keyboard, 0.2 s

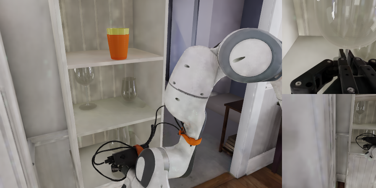R -92 550 702, -47 19 86, 88 0 48, 8. Camera 631, 0 35 94, 100 0 0

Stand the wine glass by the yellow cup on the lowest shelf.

> r1 z36
